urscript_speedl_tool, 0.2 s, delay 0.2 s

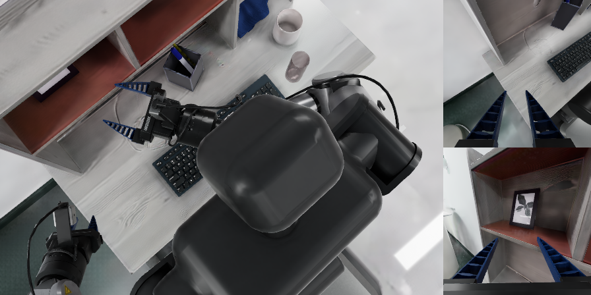R -238 882 267, -96 -6 26, 26 -2 97, 81. L -345 1047 11, -7 79 61, 99 0 11, 38. Camera 1246, 0 98 19, 100 0 0

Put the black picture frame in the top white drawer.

speedl(in_tool([0.020, 0.022, 0.095, -0.03, -0.10, 0.06]), a=5) # right
rq_move(47) # right
speedl(in_tool([0.000, 0.000, 0.000, 0.00, 0.00, 0.00]), a=5) # left
rq_move(159) # left
